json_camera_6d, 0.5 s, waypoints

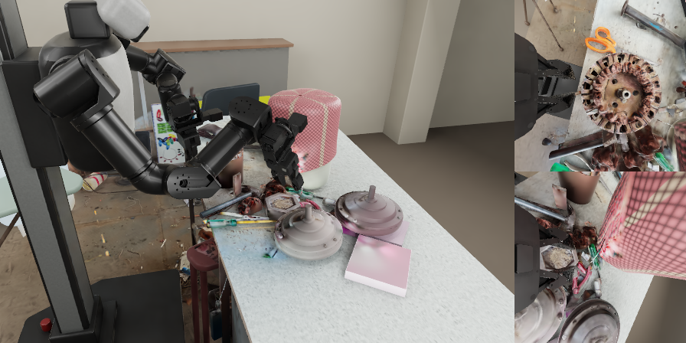R 104 46 1223, 23 55 80, 81 34 -47, 41. L -216 2 1367, 11 83 55, 50 43 -75, 31. Camera 720, 2 -87 -49
{"right": {"position": [0.104, 0.046, 1.223], "rotation": [0.536, -0.759, 0.370, 0.812, 0.344, -0.472], "gripper": 0.041}, "left": {"position": [-0.216, 0.002, 1.367], "rotation": [0.861, -0.353, 0.365, 0.496, 0.432, -0.753], "gripper": 0.031}}

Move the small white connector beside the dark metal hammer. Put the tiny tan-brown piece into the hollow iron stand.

{"right": {"position": [0.108, 0.043, 1.232], "rotation": [0.539, -0.750, 0.384, 0.813, 0.344, -0.469], "gripper": 0.040}, "left": {"position": [-0.213, 0.009, 1.357], "rotation": [0.857, -0.366, 0.364, 0.503, 0.432, -0.749], "gripper": 0.025}}
